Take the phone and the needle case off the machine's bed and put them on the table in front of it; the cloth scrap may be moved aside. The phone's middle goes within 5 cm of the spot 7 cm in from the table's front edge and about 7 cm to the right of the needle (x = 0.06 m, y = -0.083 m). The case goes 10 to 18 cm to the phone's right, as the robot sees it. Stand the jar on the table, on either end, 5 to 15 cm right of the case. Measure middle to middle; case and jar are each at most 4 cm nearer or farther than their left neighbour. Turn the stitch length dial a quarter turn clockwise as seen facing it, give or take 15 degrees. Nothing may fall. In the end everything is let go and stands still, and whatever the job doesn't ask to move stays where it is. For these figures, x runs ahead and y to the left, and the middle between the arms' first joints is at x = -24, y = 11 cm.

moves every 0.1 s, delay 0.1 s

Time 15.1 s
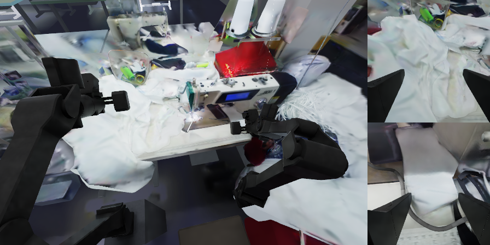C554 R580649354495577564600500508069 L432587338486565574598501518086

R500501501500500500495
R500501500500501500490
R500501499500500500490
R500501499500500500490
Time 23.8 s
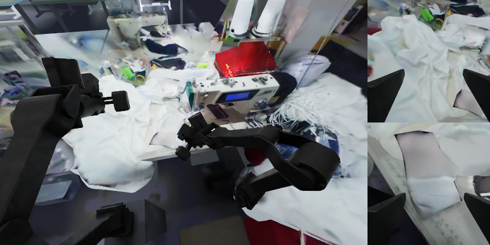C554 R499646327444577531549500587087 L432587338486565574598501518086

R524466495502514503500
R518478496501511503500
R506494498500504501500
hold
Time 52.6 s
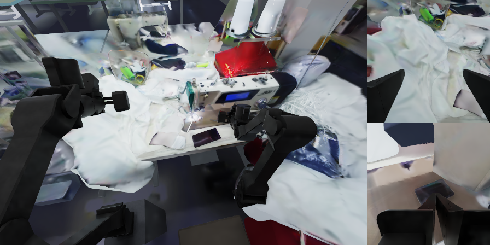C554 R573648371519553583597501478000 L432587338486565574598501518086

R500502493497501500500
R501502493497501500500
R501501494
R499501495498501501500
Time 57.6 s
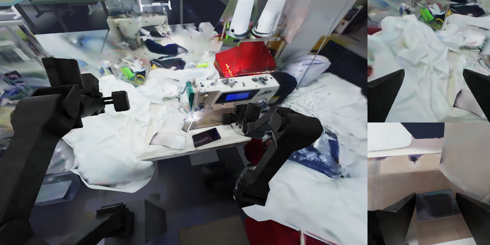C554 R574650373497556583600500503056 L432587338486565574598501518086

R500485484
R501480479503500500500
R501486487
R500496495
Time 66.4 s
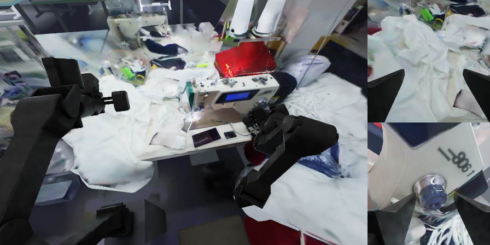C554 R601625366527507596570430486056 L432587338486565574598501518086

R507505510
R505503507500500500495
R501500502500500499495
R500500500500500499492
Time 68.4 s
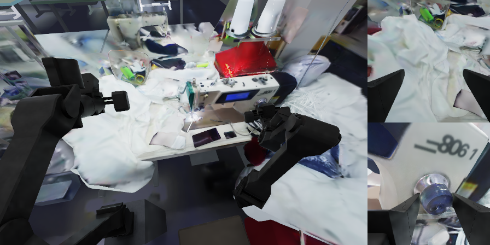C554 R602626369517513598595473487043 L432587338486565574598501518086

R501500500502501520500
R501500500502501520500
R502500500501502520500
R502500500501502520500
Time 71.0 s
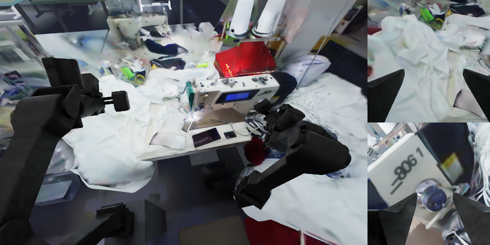C554 R605619360519520596574561472053 L432587338486565574598501518086

R497490485
R498496496
hold
hold
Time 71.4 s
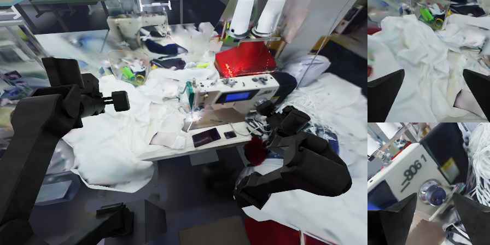C554 R604617357521520596574561471053 L432587338486565574598501518086

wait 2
R501501500499500499500
R504506501495501497500
R507512503491500493500
R510520504487499489500
R512524503483498486500
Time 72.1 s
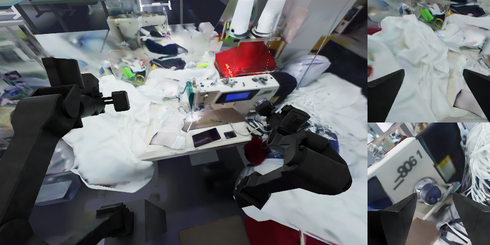C554 R606620357522527594577554466053 L432587338486565574598501518086

R512526502481498485500
R511528500479496485500
R509527499479494486500
R507525498481493487500
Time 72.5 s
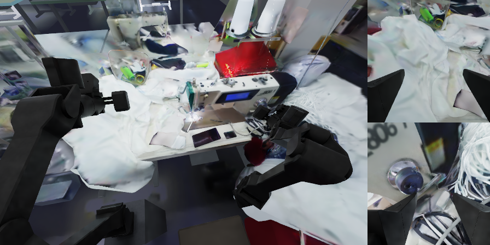C554 R609631358525546585588527460053 L432587338486565574598501518086

R506521497484494489500
R505516497487495491500
R503509499492496495500
R501503500497498498500
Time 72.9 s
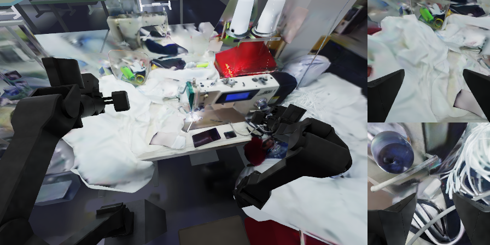C554 R611638357525560576593506465053 L432587338486565574598501518086

hold
hold
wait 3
R501504504499501501500
R502508509498501501500
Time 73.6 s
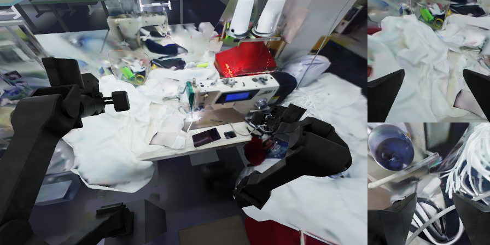C554 R611639357525561575594505466053 L432587338486565574598501518086

R503509511498501501500
R504508509498502500500
R503507508498502500500
R502506507498502501500
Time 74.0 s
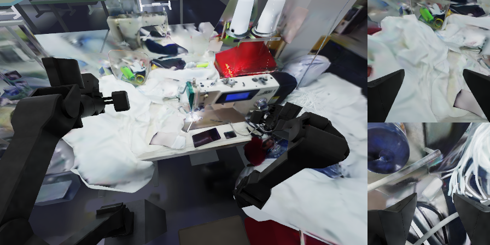C554 R612643361526564573593504463053 L432587338486565574598501518086

R503506507
R502505507499501501500
R502505506
R501504505499501500500
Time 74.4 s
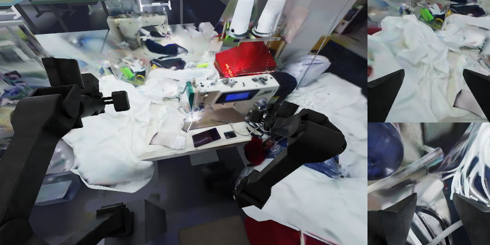C554 R613645364526565571592505461053 L432587338486565574598501518086

R501504504
R501502502
R502502502
R502503503
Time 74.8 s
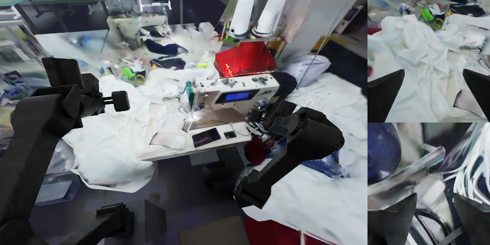C554 R614646365527566570592504461053 L432587338486565574598501518086

R501503504
R501503504
R501503503
R501502503
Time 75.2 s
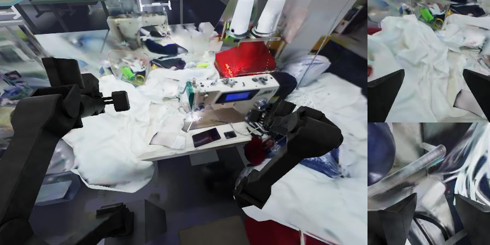C554 R614647366527566570592504461053 L432587338486565574598501518086

R501503503
R501504503
R501503502
R500505501499500501495
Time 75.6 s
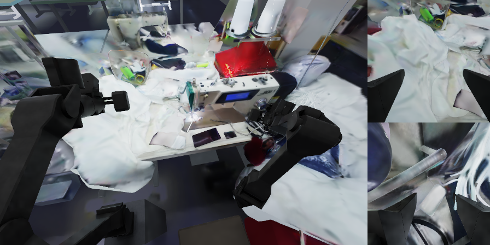C554 R615647368528565571592504461053 L432587338486565574598501518086

R500507500499500501495
R499506499499500500492
R499504499499500500492
R499503499499500501495
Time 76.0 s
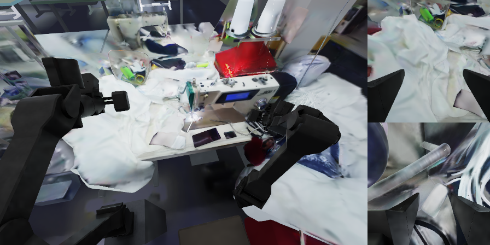C554 R615650368527566570592504461035 L432587338486565574598501518086

R501500500500500500492
R500500500500500500492
R500500500500500500492
R500500500500500500492
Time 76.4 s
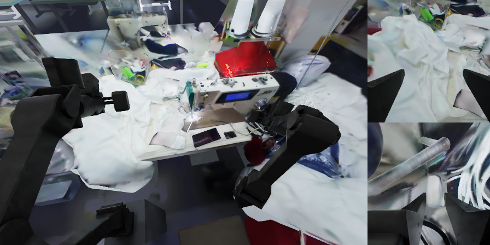C554 R615650368527566570592504461027 L432587338486565574598501518086

R500500500500500500492
R500500500500500500492
R500500500500500500495
R499492497501500500492
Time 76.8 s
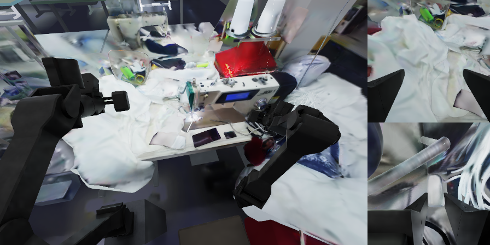C554 R615650368527566570592504461021 L432587338486565574598501518086

R498485493502500499495
R495481486502500499495
R492479482502500499506
R491479480502500499500
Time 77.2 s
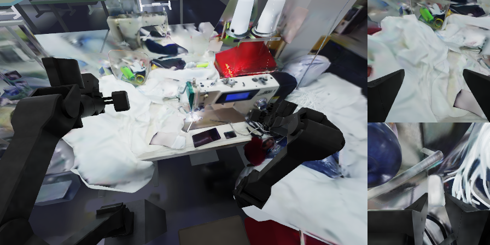C554 R613644364528564571592505460020 L432587338486565574598501518086

R492479480
R495487487
R498497495
hold
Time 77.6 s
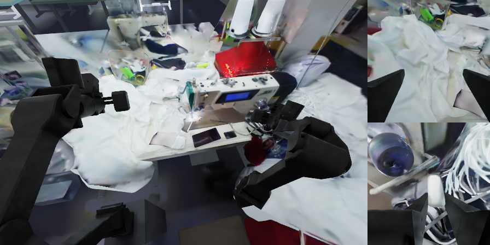C554 R611637358528563572592505460020 L432587338486565574598501518086

hold
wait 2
R496500500501500502500
R486501499501501507500
R474501498500503513500
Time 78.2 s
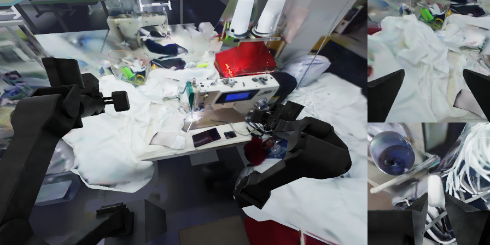C554 R609637357527563573591508460020 L432587338486565574598501518086

R463501496499504518500
R457503492498506521500
R456503490498507522500
R458503488497507521500
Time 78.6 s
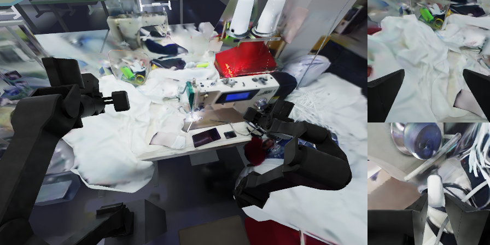C554 R593638355514570570583530453020 L432587338486565574598501518086

R463503487496507519500
R471502489496506515500
R482501493497504509500
R493500497499501503500
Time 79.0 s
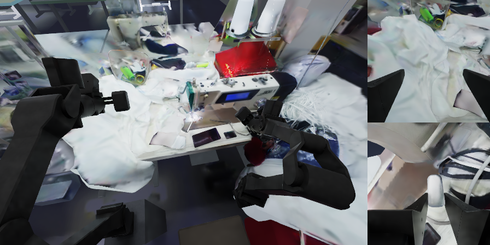C554 R582639351504576565570544444020 L432587338486565574598501518086

hold
hold
hold
hold
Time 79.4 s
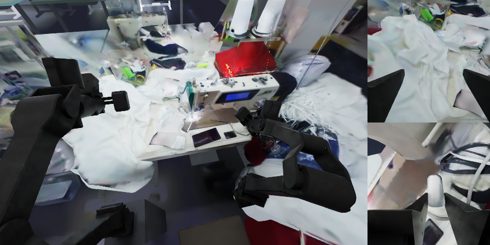C554 R582639350504576565570544444020 L432587338486565574598501518086

hold
R501499500501517516500
R500500500502534531500
R500500500503543539500
R499500500503543539500
R500501500503543539500
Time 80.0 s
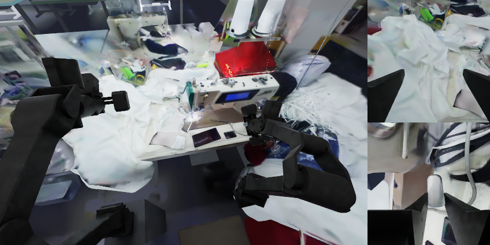C554 R583639350504576565518563425020 L432587338486565574598501518086

R500500500503543538500
R500501499502542538500
R500500500503542539500
R499499500503542539500
